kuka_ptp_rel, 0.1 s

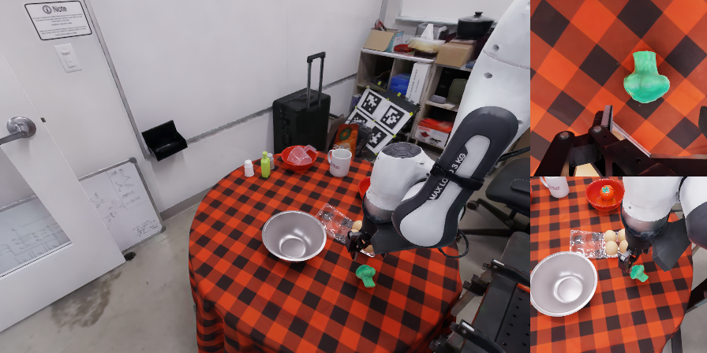R joints -3 30 3 -144 -7 174 43, 438 17 94, -1 2 -100, 59 81 1, 79. Camera 285 512 733, 59 -52 -61, -69 -73 -4

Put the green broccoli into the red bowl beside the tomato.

PTP_REL {A1 0.34, A2 0.11, A3 -0.23, A4 -0.08, A5 -0.07, A6 0.29, A7 0.02}
GRIP(78.3)
